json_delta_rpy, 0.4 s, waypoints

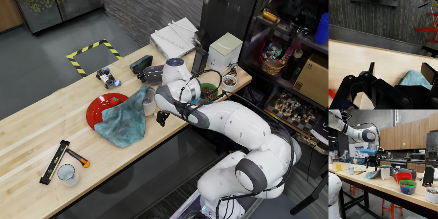R 349 -39 134, -6 15 -99, -4 99 15, 88. Camera -121 493 1246, 39 -42 -82, -73 -69 0

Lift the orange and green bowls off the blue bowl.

{"arm": {"position": {"x": 47.1, "y": -179.0, "z": 52.7}, "rotation": {"roll": -8.5, "pitch": -3.2, "yaw": 3.6}}}
